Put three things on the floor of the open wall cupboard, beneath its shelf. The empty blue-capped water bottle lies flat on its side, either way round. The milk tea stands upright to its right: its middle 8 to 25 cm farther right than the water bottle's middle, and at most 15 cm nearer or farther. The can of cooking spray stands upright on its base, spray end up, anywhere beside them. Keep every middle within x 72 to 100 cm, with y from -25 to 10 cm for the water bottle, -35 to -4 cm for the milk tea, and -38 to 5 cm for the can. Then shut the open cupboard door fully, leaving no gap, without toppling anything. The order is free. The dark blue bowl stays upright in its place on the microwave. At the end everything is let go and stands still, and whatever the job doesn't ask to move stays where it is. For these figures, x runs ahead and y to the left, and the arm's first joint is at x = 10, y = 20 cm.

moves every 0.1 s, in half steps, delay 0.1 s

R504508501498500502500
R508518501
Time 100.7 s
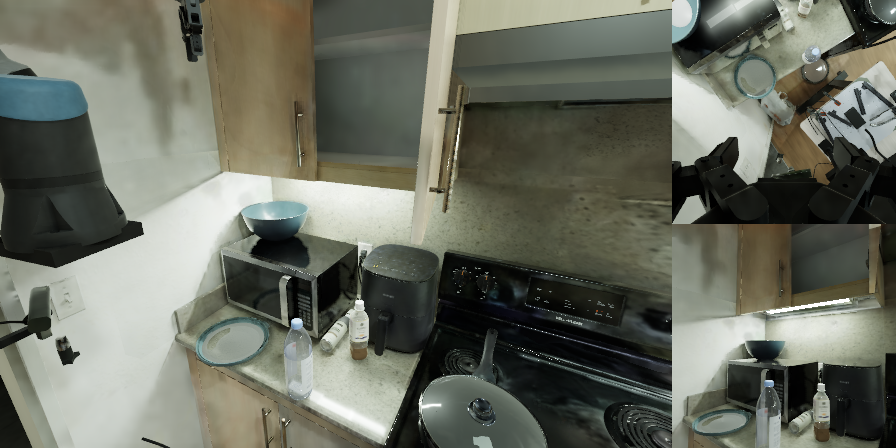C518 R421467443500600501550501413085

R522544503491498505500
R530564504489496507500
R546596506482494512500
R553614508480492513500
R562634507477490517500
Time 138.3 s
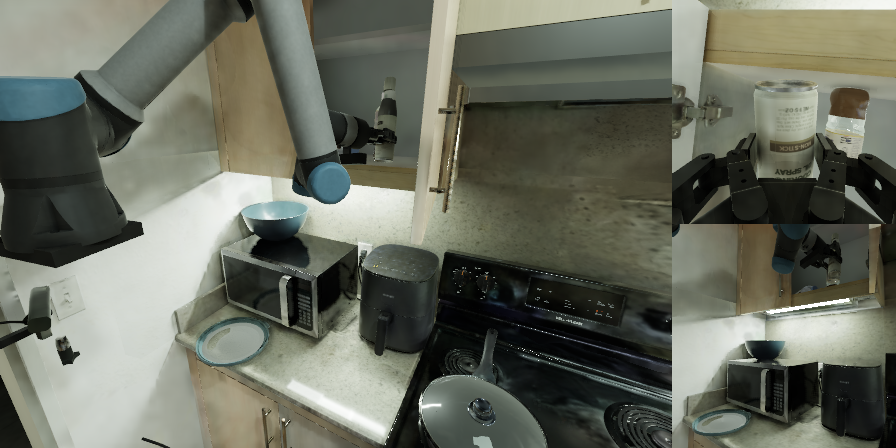C518 R541506480571508570430510571050

R580482594534512489490
R562526577527508494490
R546546563519508497490
R524558534510504499490
R509556519
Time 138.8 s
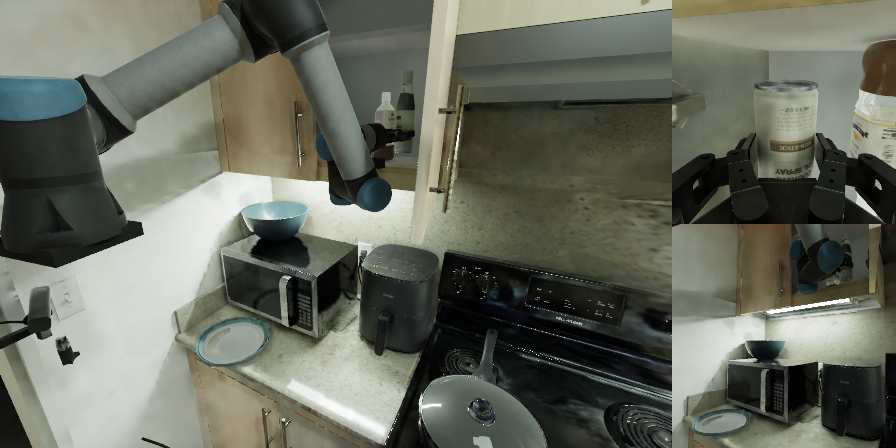C518 R553509494575493565435501576050

R499546504
R500536502
R498520500
R498514502
R498510502
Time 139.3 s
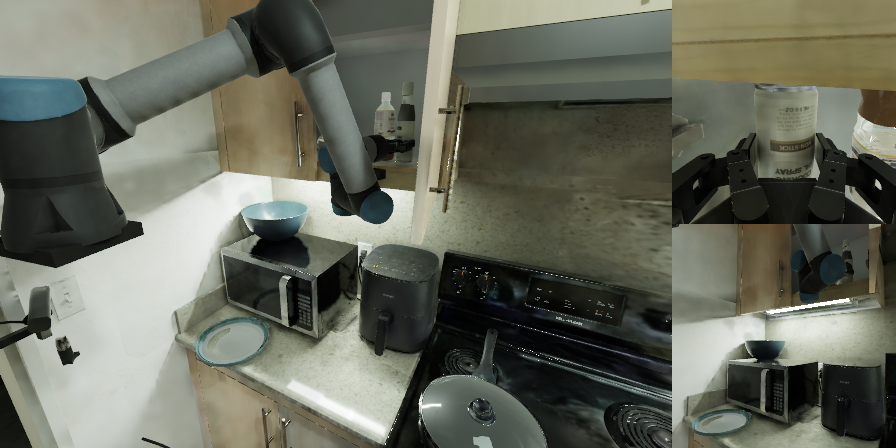C518 R553515494575493565435500576050

R500510500
R500510500
R498510500
R498506500
R500504500
hold
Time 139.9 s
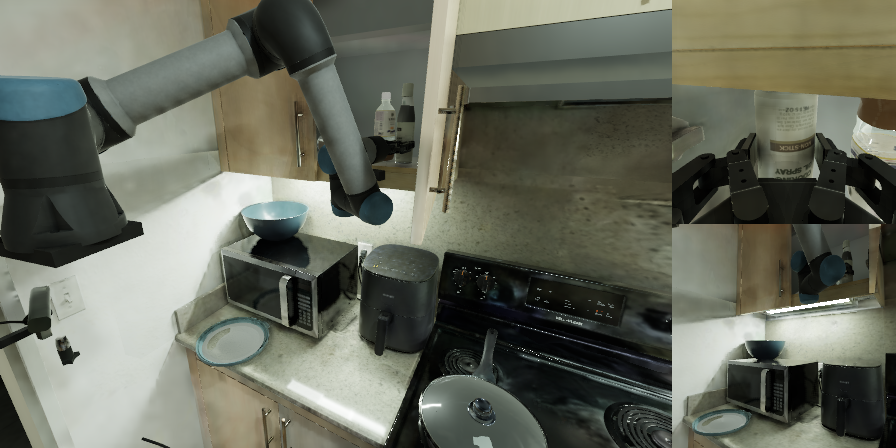C518 R553516495576493565435500576050

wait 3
R498502500500500500529
R498502500500500500529
R498502500500500500529
R500500500500500500521
R500500500500500500509
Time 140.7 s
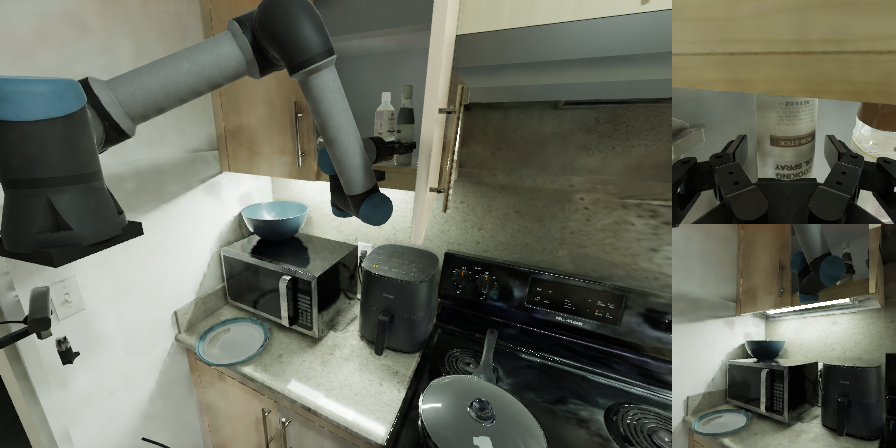C518 R553516494576493565435500576078

hold
hold
R493500493
R484498488
R464496469
R454488457
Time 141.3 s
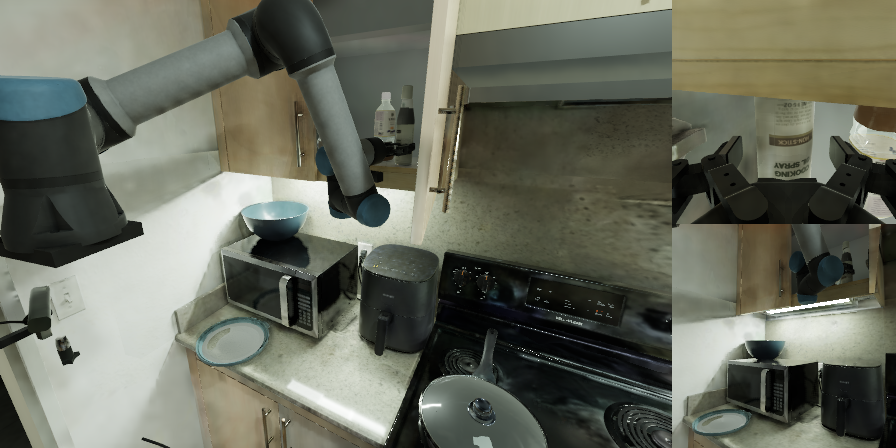C518 R550517493576493565435500576078

R443482431497498506500
R441474417492498513500
R447468392484496530500
R455462377480496542500
R464462366479494550500
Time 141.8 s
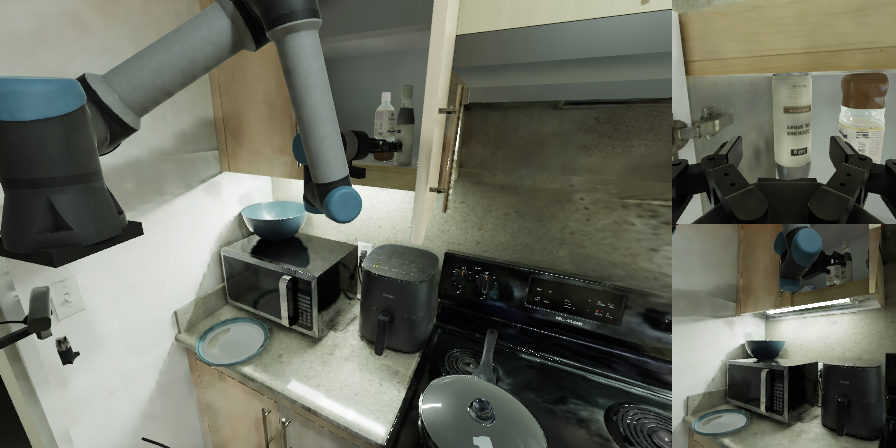C518 R537514473574512567433495574078

R468460366483496548500
R471462373487498547507
R473464377490502545507
R474468381492504541506
R476470384495504538500
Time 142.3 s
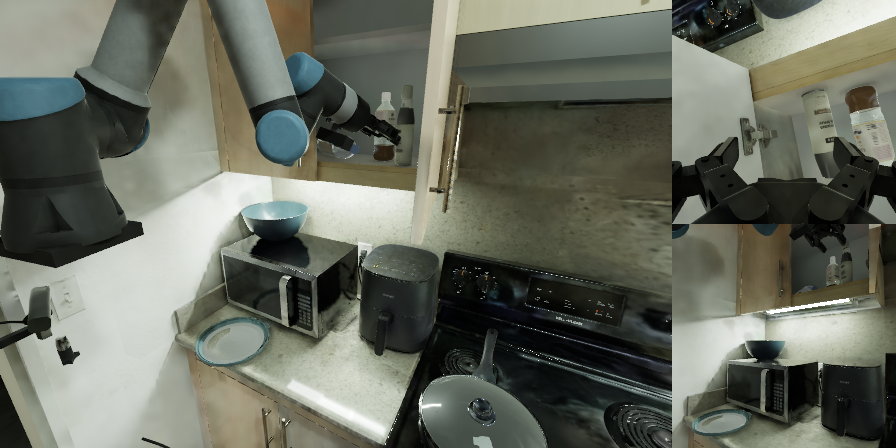C518 R530507445562546564438478575085

R475472387497506534500
R475472389499506534500
R475474391501508533500
R477474394502508531500
R478474396502510527500
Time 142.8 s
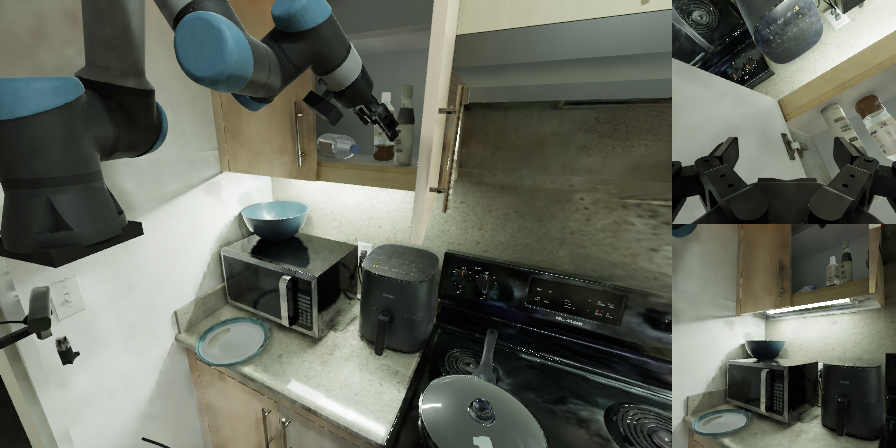C518 R523503418549563561452461578085

R478472396504510527500
R481472394506510527500
R481470392506508527500
R485468391507508525500
R487464389507506525500
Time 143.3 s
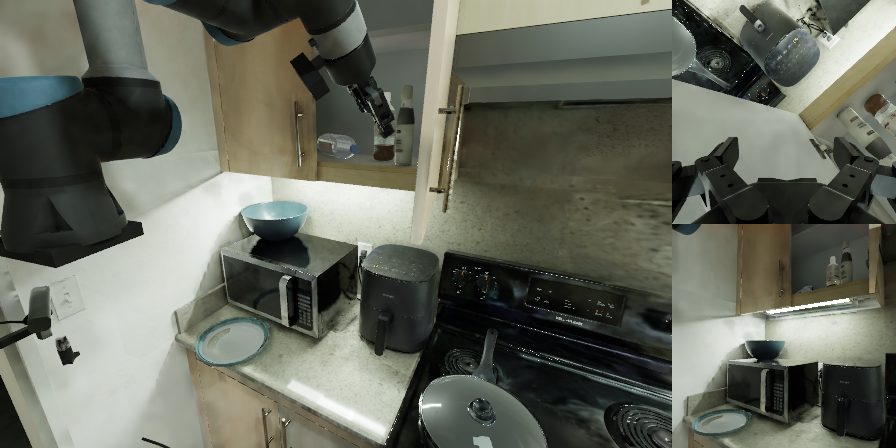C518 R519498397539569561466449579085

R496462386511506526500
R500458383513504526500
R513454381516500527500
R519452381517498525500
R538448388521494525500
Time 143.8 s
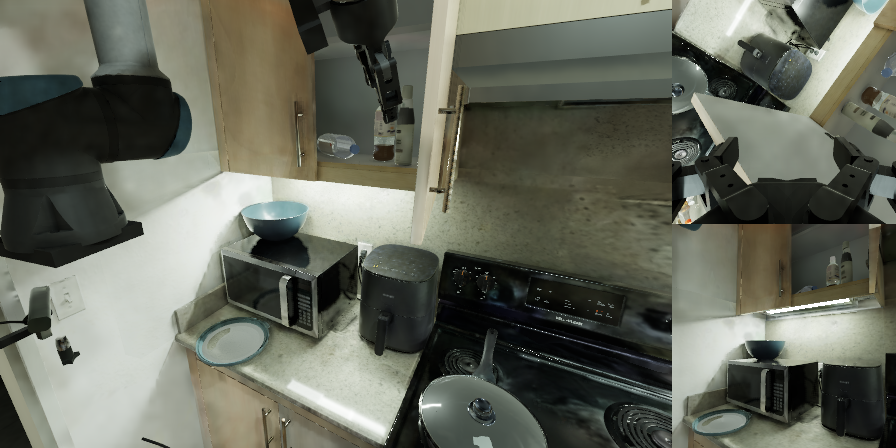C518 R519490371524569568480435573085

R549446394523492525500
R574440416527488526500
R588440434529488526500
R597444473525488526500
R593448499521488523500
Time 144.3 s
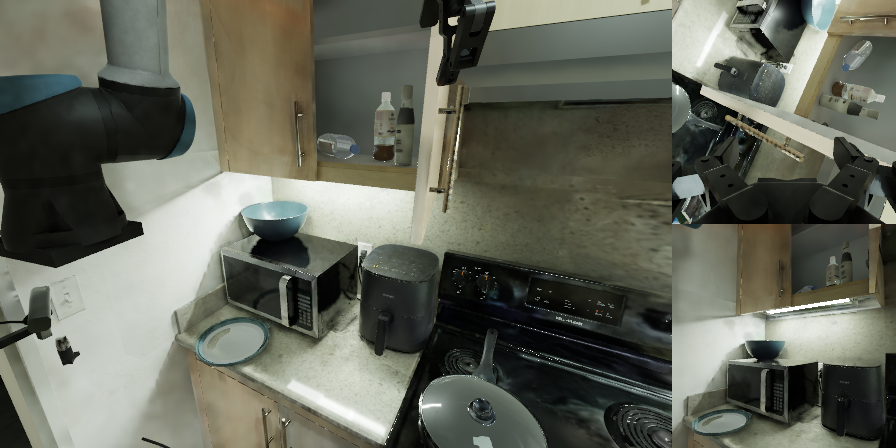C518 R535477354505557582490418557085

R575454543514486518500
R562458565510484516500
R538470578505488509500
R524478572503490506500
R509490552
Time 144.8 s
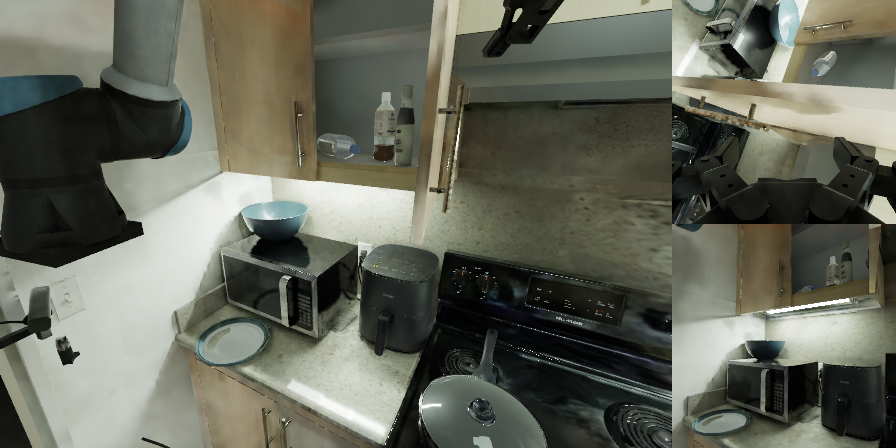C518 R547469367490550586494413550085

R505494537
R502498516
R501496508
R500494500
R500494500
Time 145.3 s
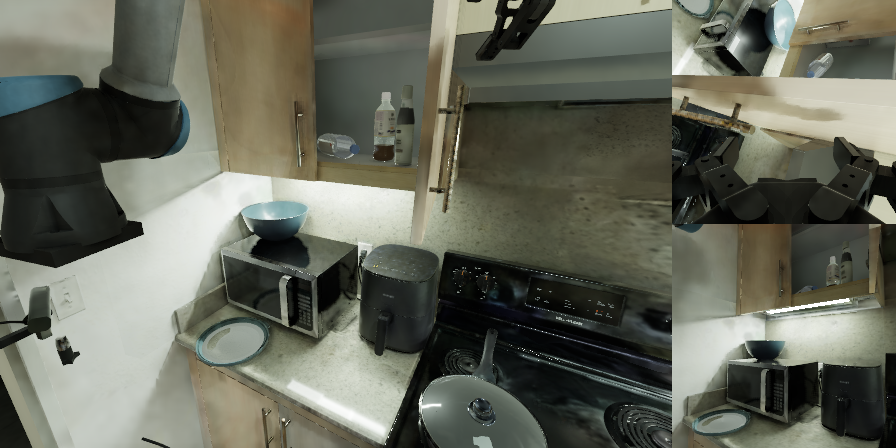C518 R548469371489550586494413549085

R500494500
R500496500
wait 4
R494498503
R487498504
R473500508
R464500511
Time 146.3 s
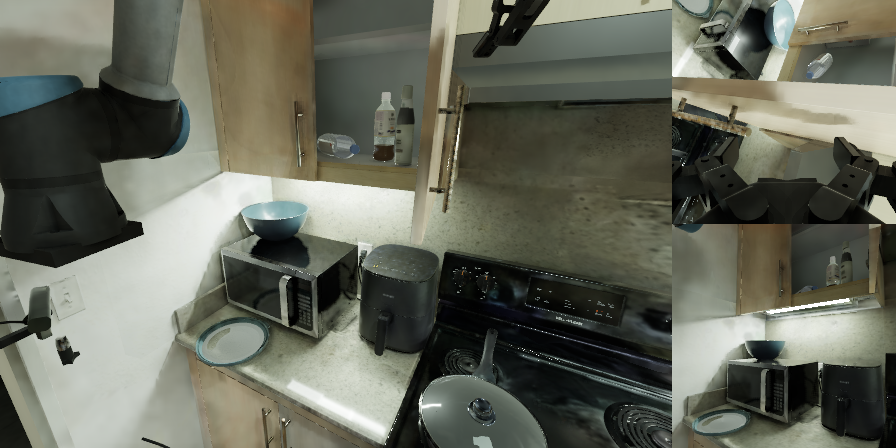C518 R546468372489550586494413549085

R453502516
R449500517
R432502525
R419502531
R399502546500502500500
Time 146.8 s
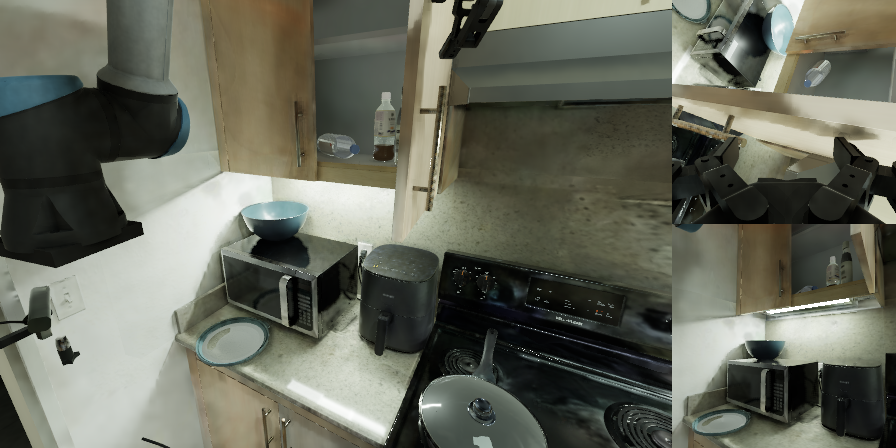C518 R533468377489550586494413549085

R389502557500504500500
R383502572500506500500
R386502579500506500500
R392502590500508500500
R398502597500508500500
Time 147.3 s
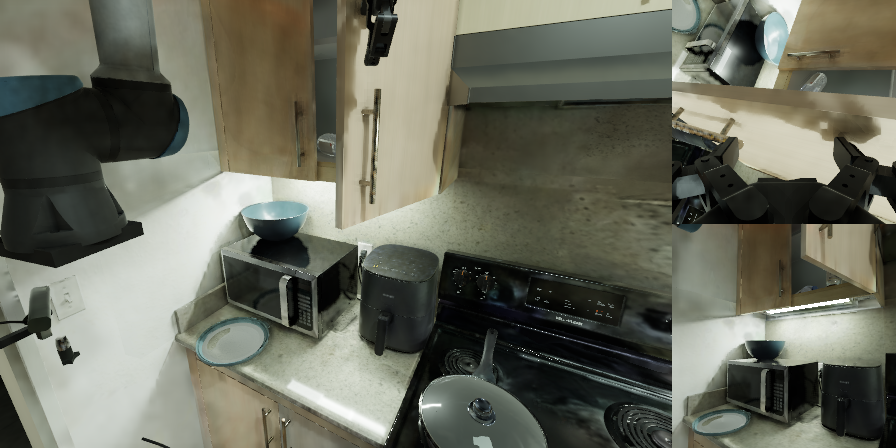C518 R506468395494550586496413550085

R406502608500510500500
R412500611500510500500
R421502618500512502500
R428502621500512502500
R440502623500514502500
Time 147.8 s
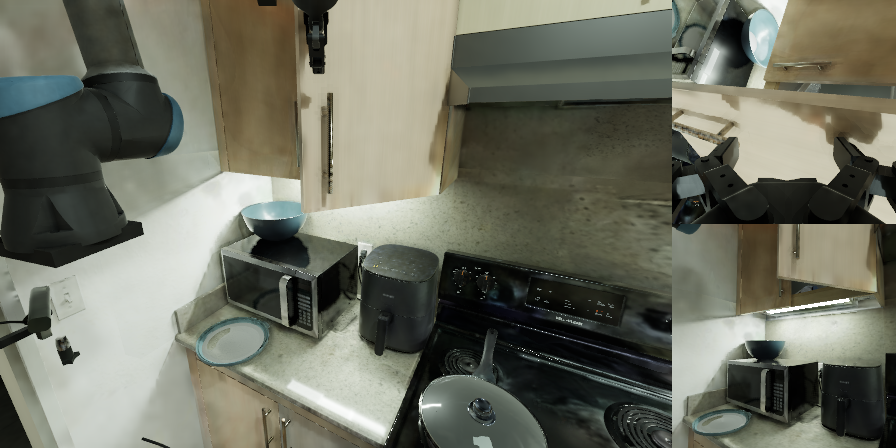C518 R489468418500550587500413550085

R447502620500514500500
R460502610500514500500
R468502600500512500500
R478502588500512502500
R481504580500510502500
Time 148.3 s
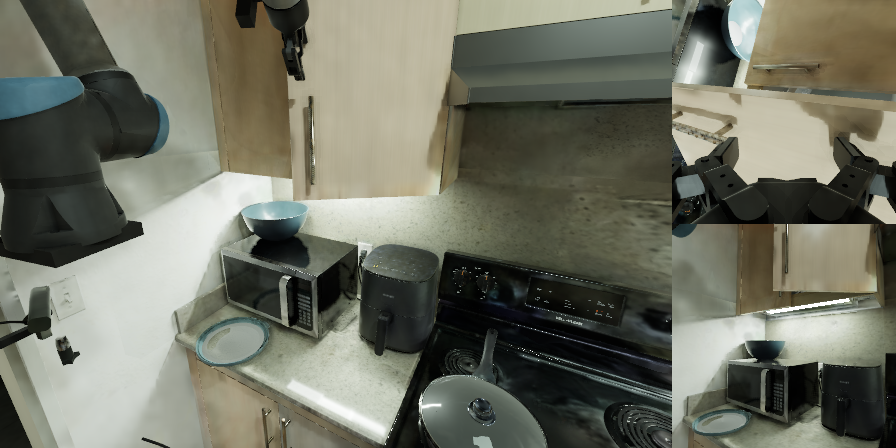C518 R481468442510550586505414550085

R485504575502510502500
R490506573502510502500
R491506576500512502500
R495506576500512502500
R498508587500514502500
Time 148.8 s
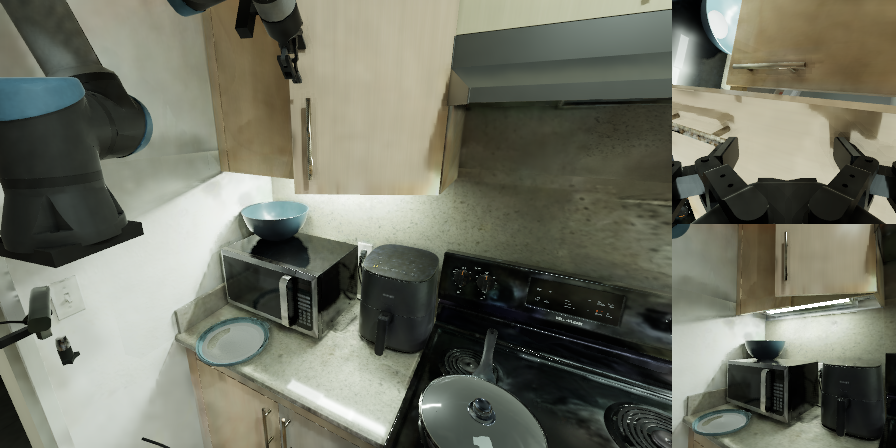C518 R479467461519550585509413549085

R503508593499516504500
R508508604499520504500
R515506609500522502500
R520506604500520502500
R523506596500518502500
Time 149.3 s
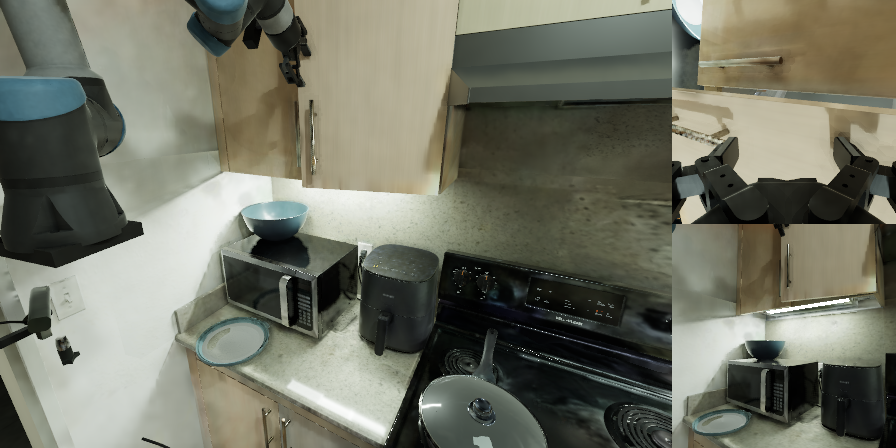C518 R481468482530550582516413547085

R521506578500516502500
R521508568500516500500
R516506547500512500500
R513506536500508500500
R510506528498506502500
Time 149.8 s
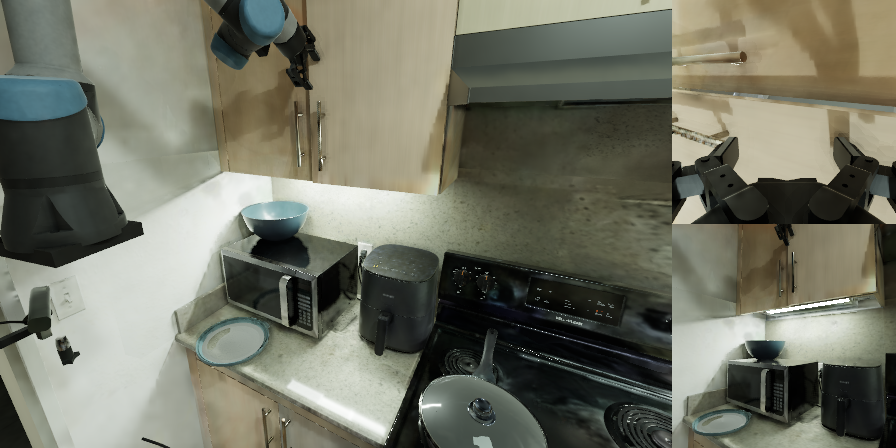C518 R485467495538549578521413545085

R513506526
R511506522
R510508518
R507508511
R503508505
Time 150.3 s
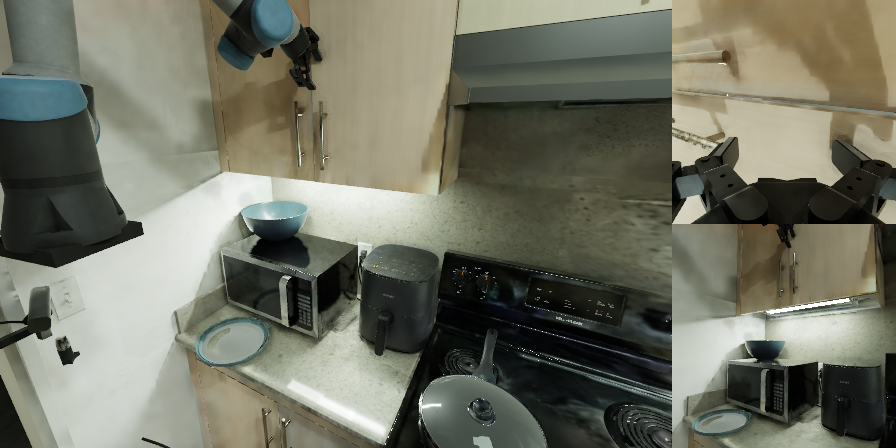C518 R487467500539550577522413545085

R502508500
R502508500
R502506500
R500508500
R500506500
R500504500
hold
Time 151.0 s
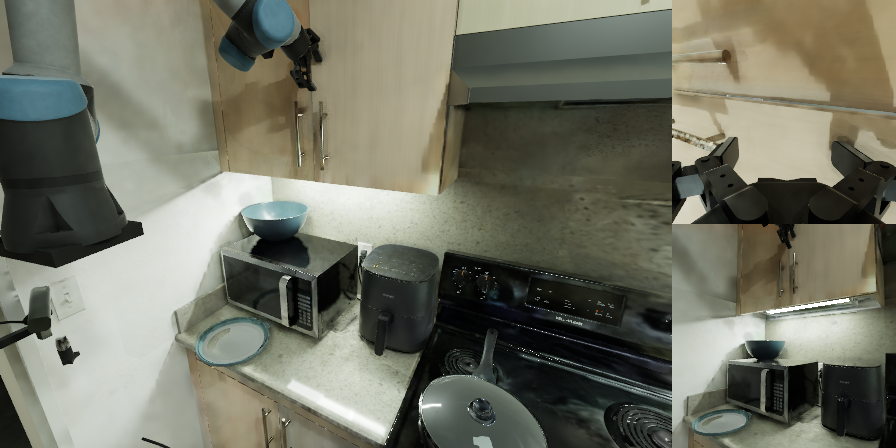C518 R487468500539550577522414545085

hold
R497502494
R492502485
R479500463
R469498445
R458496425
R455496419
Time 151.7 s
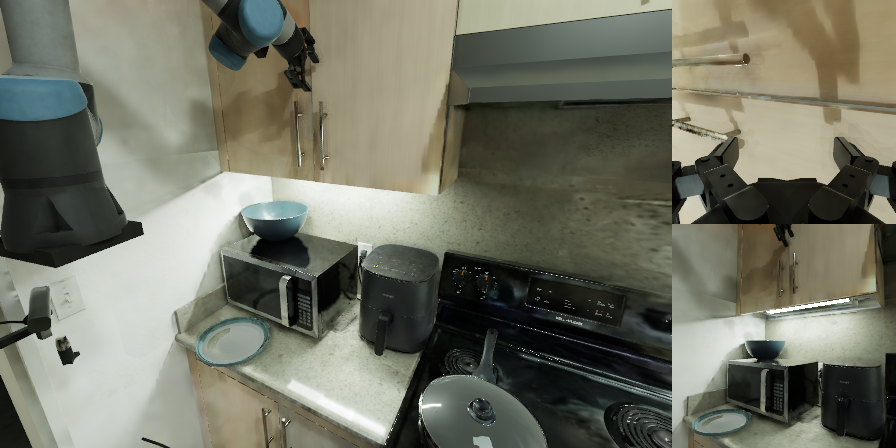C518 R482469491539551577523414545085

R458496425
R466496437
R478496458
R484496471
R492496487
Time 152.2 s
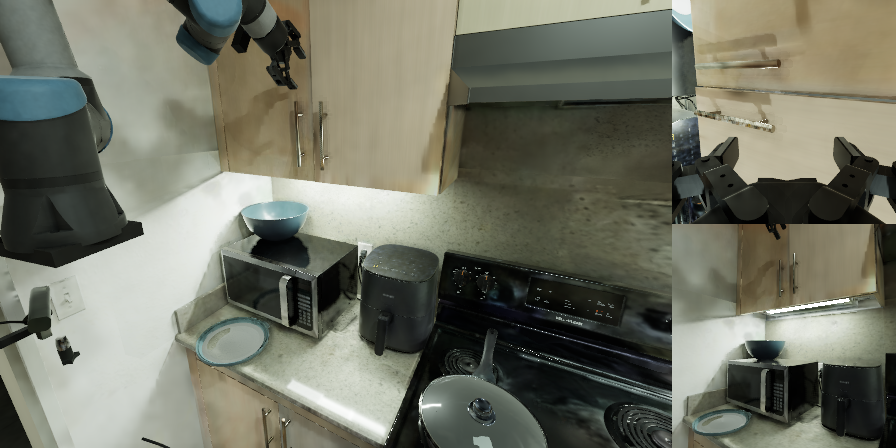C518 R475469479539551577523414545085

R497498494
hold
hold
hold
hold
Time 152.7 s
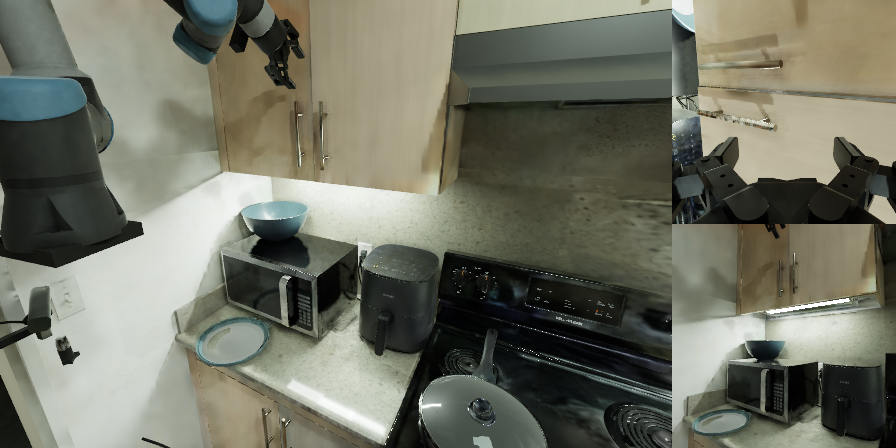C518 R475469478539551577523414545085

hold
hold
hold
hold
hold
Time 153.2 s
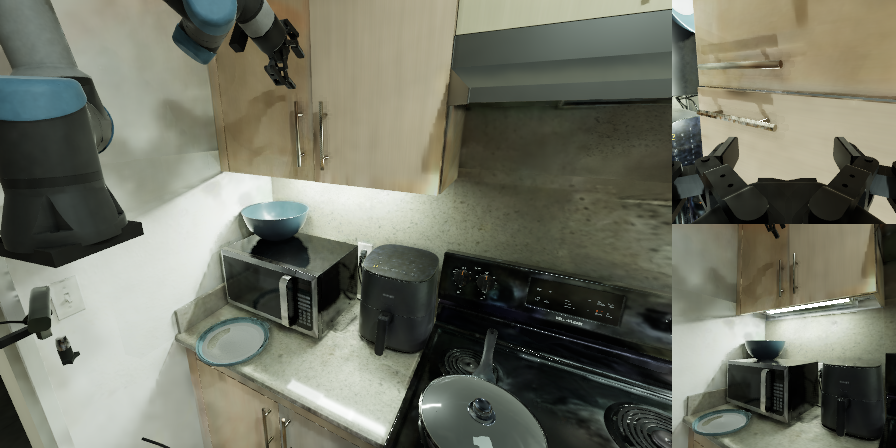C518 R475468478539551577523414545085

hold
hold
hold
hold
hold
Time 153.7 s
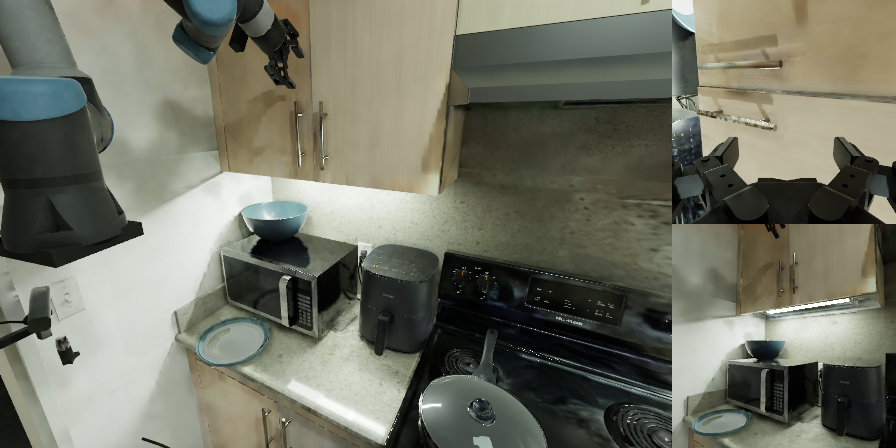C518 R475468478539551577523414545085

done
